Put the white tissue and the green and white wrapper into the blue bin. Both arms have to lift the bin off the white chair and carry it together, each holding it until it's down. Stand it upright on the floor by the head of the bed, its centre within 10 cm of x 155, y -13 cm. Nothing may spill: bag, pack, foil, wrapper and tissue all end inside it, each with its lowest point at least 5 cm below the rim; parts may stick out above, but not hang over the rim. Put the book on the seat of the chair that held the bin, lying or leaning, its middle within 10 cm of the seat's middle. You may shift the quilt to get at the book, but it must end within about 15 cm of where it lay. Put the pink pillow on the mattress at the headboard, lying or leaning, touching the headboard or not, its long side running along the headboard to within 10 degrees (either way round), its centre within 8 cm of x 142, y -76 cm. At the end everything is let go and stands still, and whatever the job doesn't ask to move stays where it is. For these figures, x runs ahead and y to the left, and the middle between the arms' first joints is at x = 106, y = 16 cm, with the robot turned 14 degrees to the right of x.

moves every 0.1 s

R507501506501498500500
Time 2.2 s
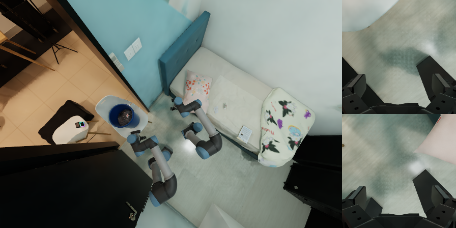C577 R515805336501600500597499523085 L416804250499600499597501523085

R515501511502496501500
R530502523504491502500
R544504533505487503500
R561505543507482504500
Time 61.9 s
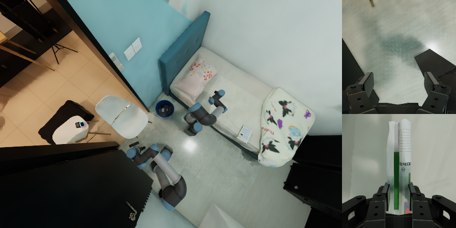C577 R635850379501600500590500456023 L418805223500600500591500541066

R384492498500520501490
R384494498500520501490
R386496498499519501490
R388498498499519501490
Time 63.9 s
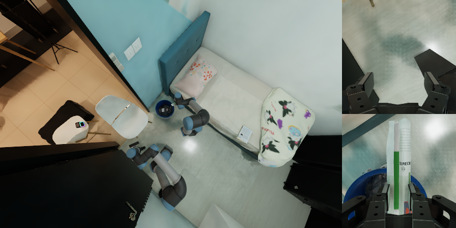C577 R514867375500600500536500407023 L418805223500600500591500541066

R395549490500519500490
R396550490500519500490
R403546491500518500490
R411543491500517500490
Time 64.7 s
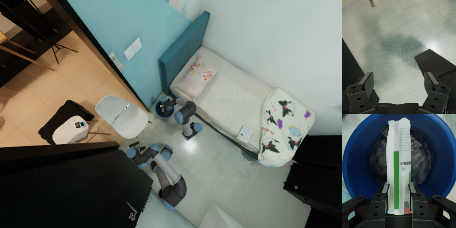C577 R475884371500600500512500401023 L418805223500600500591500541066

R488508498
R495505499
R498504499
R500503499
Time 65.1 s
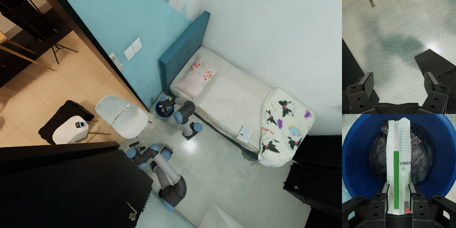C577 R472885371500600500510500401023 L418805223500600500591500541066

R500503499
R501502499
hold
hold
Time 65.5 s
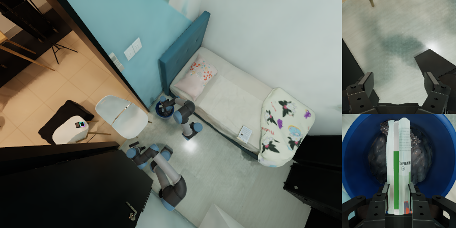C577 R473886371500600499510499401023 L418805223500600500591500541066

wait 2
R500509499
R499518499
R498536498
R497551497
R498563497
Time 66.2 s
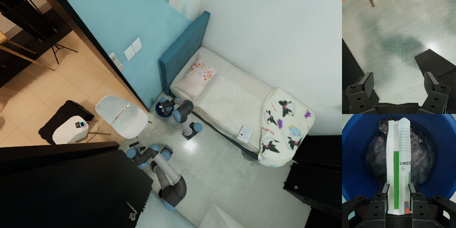C577 R472893371500600499510499401023 L418805223500600500591500541066

R498571497
R499575498
R500577498
R500578499
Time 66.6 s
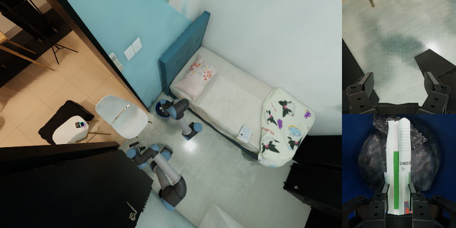C577 R472911370501600499510499401023 L418805223500600500591500541066

R499577500
R499569500
R499561500
R499549500
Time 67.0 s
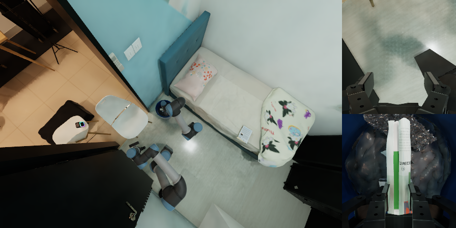C577 R472928370501600499510499401023 L418805223500600500591500541066

R499539501
R499526501501500501525
R499515501501500501525
R499508501501500501525
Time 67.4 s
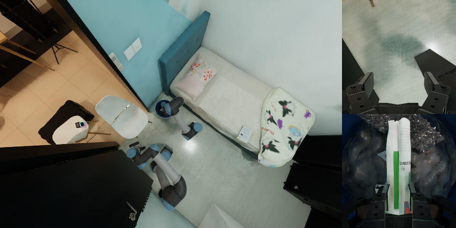C577 R472935370500600499510499401026 L418805223500600500591500541066

R499503501500500501525
R499501501500500500517
hold
hold
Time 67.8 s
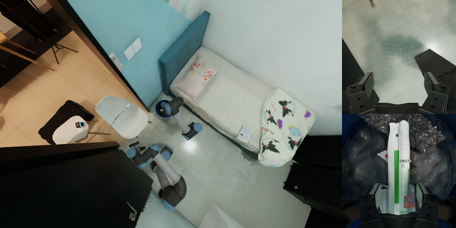C577 R472936370500600500510500401047 L418805223500600500591500541066

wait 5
R500489500
R500478500
R500455500
R500435500
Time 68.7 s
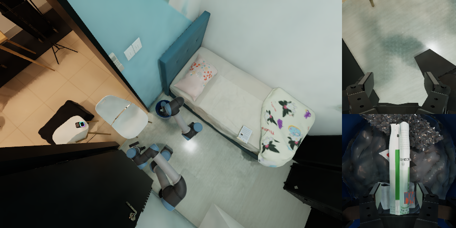C577 R472931370500600499510499401047 L418805223500600500591500541066

R501419500
R501408500
R517402501502504500500
R534400503504507500500
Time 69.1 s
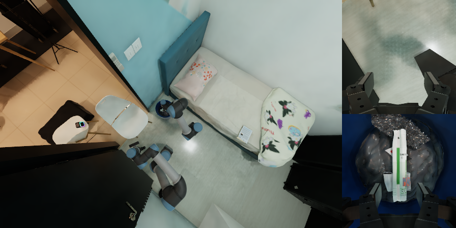C577 R473911371501600500510500400047 L418805223500600500591500541066

R562405507507513499500
R585411510509518498500
R602417512510522498500
R612421512511524498500
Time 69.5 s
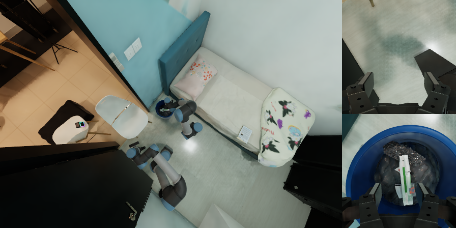C577 R490889374502600506497506400047 L418805223500600500591500541066

R617423512512525497500
R619424512512526497500
R621427512512526497500
R623429511512526497500
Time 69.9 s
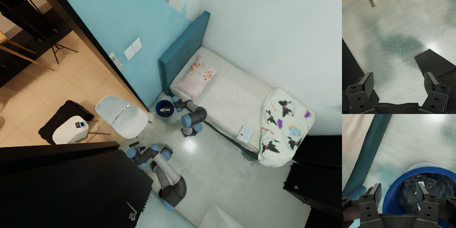C577 R518870378506599515476516404047 L418805223500600500591500541066

R626434509512527496500
R628438507512527496500
R631445505512527495505
R634451503511527494505
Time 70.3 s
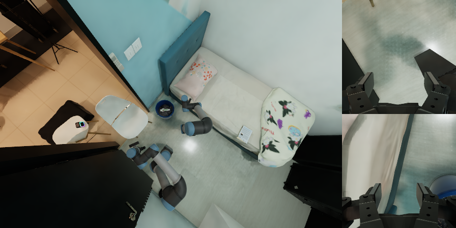C577 R549855381514596523456526414047 L418805223500600500591500541066

R636460500511526493506
R638466498510526493505
R640474495510526492509
R641480493509526491508
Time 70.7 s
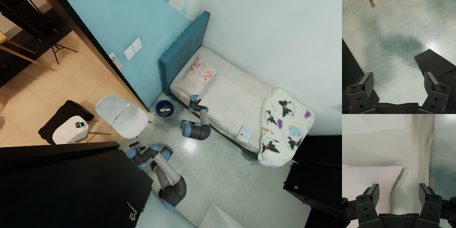C577 R582846383524593527441536428053 L418805223500600500591500541066

R641485487509527491507
R641489481508527490508
R639493470508527490500
R637495461507527489500
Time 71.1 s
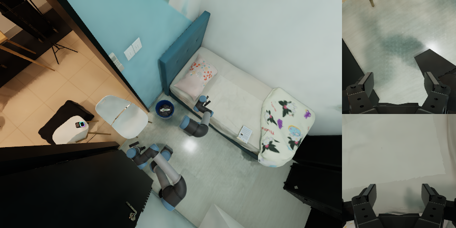C577 R616843380538589527430546446060 L418805223500600500591500541066

R633498449507527489500
R629500440506527488500
R616502435505525489500
R604504433504523490500
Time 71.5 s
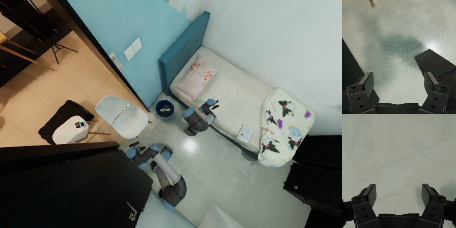C577 R648843368551583521424555465060 L418805223500600500591500541066

R584504439503520491500
R567504445502516493500
R561505444502515493500
R559506441502515493500
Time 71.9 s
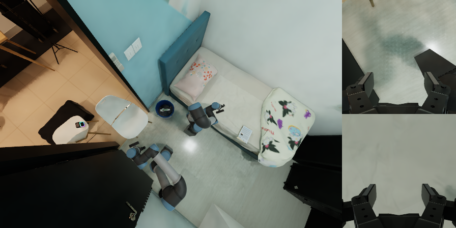C577 R667844355559579515424561478060 L418805223500600500591500541066

R566509427502518491500
R573511414502521490500
R576514400501524489500
R577516390501525488500
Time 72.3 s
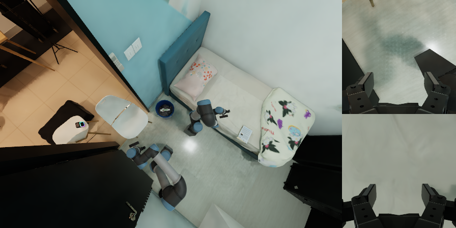C577 R684846336567574506426567492060 L418805223500600500591500541066

R573518382500526488500
R568520378500526488500
R561521374499526487500
R555523371498526487500
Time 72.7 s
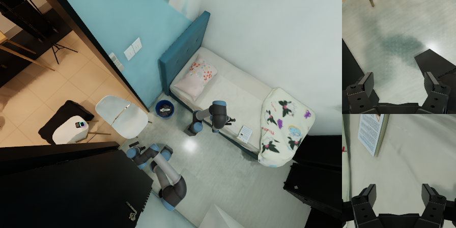C577 R702851308574567490433574507060 L418805223500600500591500541066

R547522379498524488500
R540521387498522489500
R530517409498517492500
R523513429499514493500
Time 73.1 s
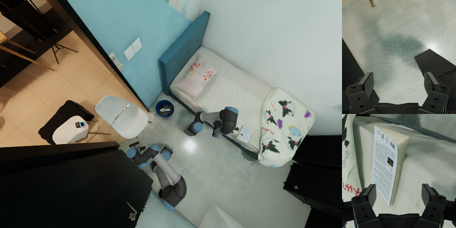C577 R713856281576560475443580518060 L418805223500600500591500541066

R514508453499509496500
R509505472499505497500
R504502485500503498500
R502501492
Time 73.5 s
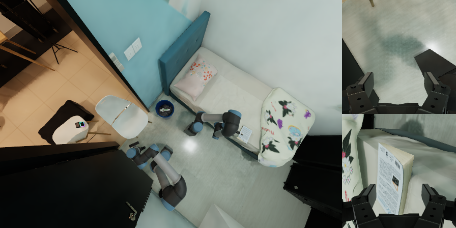C577 R716858272576558471446581521060 L418805223500600500591500541066

R501500496
R501499498
hold
hold
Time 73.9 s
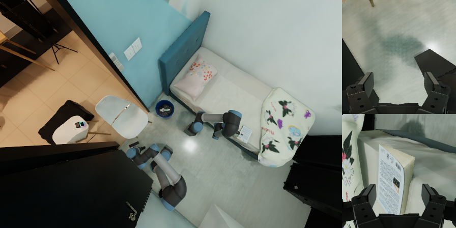C577 R716858271576558470447582521060 L418805223500600500591500541066

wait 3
R502506499498500496500
R504512498496500491500
R509523496492501483500
R512533495489502477500
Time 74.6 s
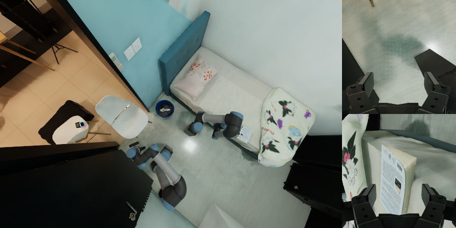C577 R718860271580551469453586519060 L418805223500600500591500541066

R514540494487502472500
R514545494486502469500
R517544493487502469500
R519542492487502471500
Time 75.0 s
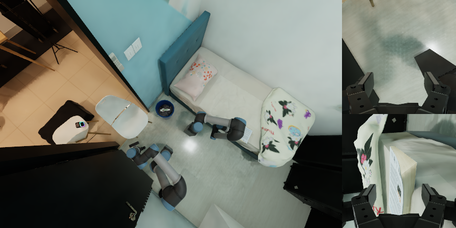C577 R722869269589526463476596510060 L418805223500600500591500541066

R523533490490502477500
R526525489493501483500
R528517488495501490500
R530510488497500494500
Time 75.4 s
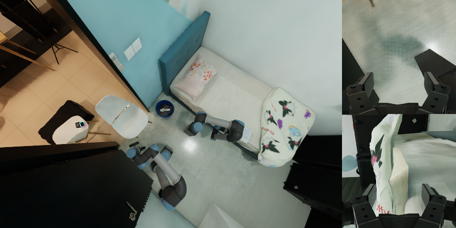C577 R729876266592509461492600504060 L418805223500600500591500541066

R529506488
R527504489
R520503491500500500460
R513502494500500501460
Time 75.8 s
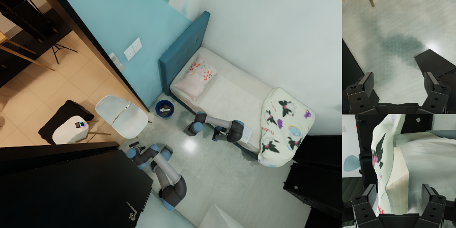C577 R735877264592507461494600503060 L418805223500600500591500541066

R507502497500500501460
R503501498
R502500499500500500460
R501499499500500500470
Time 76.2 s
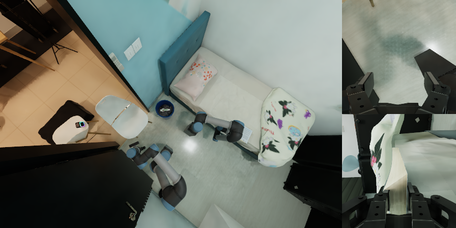C577 R736877263592507461493600503020 L418805223500600500591500541066

R501499500500500500480
R500499500500500500481
R500499500500500500485
R500500500500500500485
R500500500500500500485
hold
R499491499500500501490
R498481498501500502490
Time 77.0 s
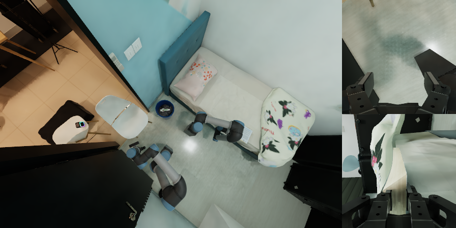C577 R736876263592507461493600503015 L418805223500600500591500541066

R496467498501500504490
R495455498502500505490
R488444512502496507490
R482435527503493509490
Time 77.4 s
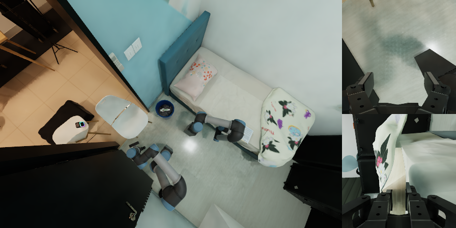C577 R735867263592512462489599504014 L418805223500600500591500541066

R472434556502486511490
R464436580502481512490
R458439599502477513490
R454441611502475513490
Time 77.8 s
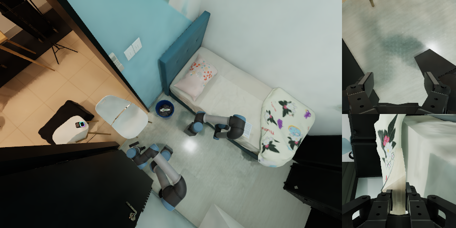C577 R728851279594521475479598504014 L418805223500600500591500541066

R451443617501473513490
R449444619501472513490
R445446619501472513490
R441448619501471513490
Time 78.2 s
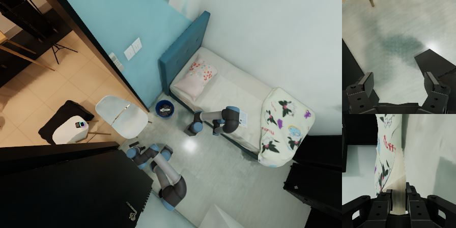C577 R716837307595532496468595499014 L418805223500600500591500541066

R435451617500471512490
R431453616500471511490
R425456614499470510490
R421459612499470509490
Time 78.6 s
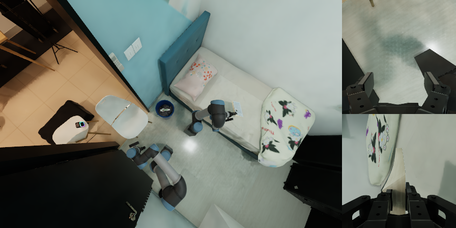C577 R700826335589541519460591490014 L418805223500600500591500541066

R415462609498469508490
R411465607498469507490
R406468604498469506490
R403470601498468505490
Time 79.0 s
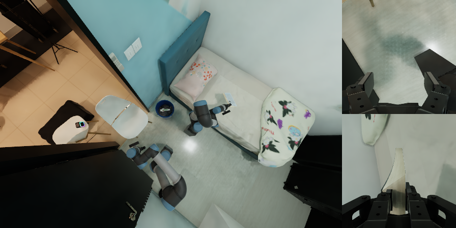C577 R679817360579547540458588478014 L418805223500600500591500541066

R399472597498468504490
R396473593498468503490
R390475587498467503490
R386477582498467503490
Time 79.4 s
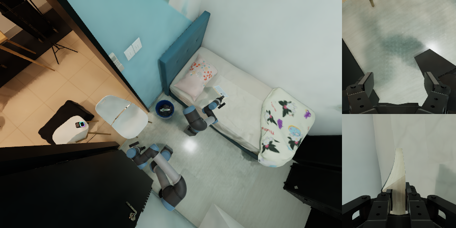C577 R654811383564551558463586465014 L418805223500600500591500541066

R380480573498466502490
R375482565498466502490
R373486554499467501490
R373488545499467501490
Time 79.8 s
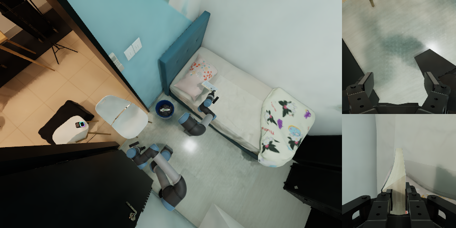C577 R625807399544553572473585455014 L418805223500600500591500541066

R385491533500471500490
R397493524500475500490
R412495516500479500490
R423497511500482500490
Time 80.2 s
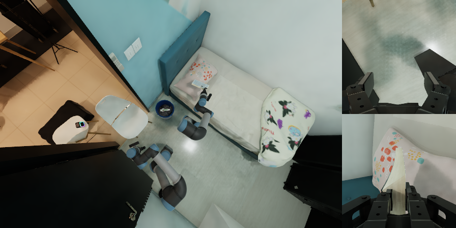C577 R599806405527554580483584449014 L418805223500600500591500541066

R417498508500480500490
R409500506501478500490
R392502503501475500490
R379505499501472500490
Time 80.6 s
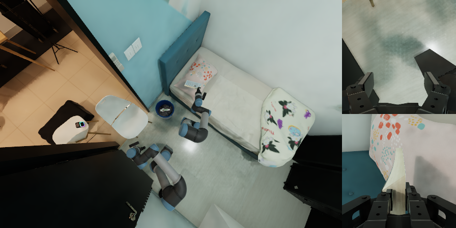C577 R578806406512553584492585447014 L418805223500600500591500541066

R369509493501470500490
R364512487501468500490
R363516480502468500490
R362518474502468501490
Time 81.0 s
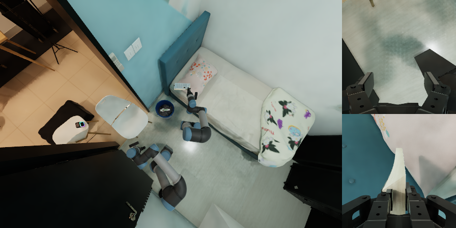C577 R546808404491553585506585448014 L418805223500600500591500541066

R365521468502468501490
R367524463502469501490
R380523463502472501490
R392521464502475500490
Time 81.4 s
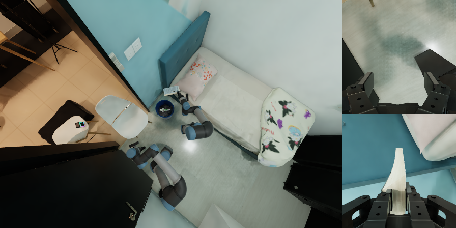C577 R515814395469551580519586452014 L418805223500600500591500541066

R414517470502480500490
R433513476501484500490
R456508484501490500490
R473505491501494501490
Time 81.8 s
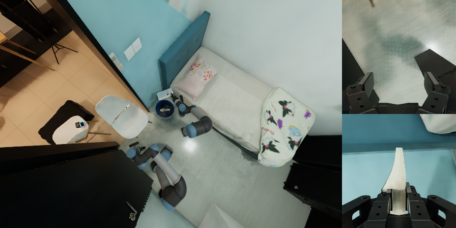C577 R498817389458551575525586456014 L418805223500600500591500541066

R486502496501497501490
R493500499
R496500500
R497499500
